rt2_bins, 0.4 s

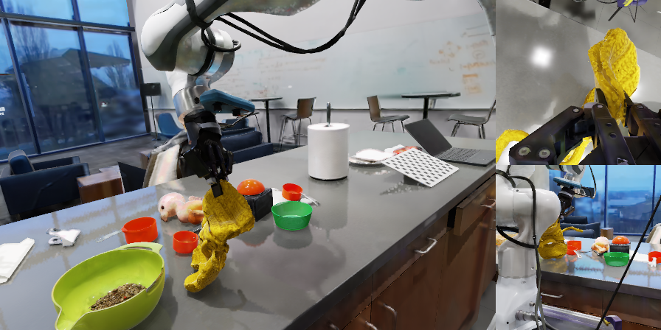R 497 162 202, -51 11 -85, -24 93 26, 18. Camera 25 483 404, 74 -62 -26, -65 -75 -6

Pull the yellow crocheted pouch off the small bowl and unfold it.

0 116 95 98 161 117 127 254
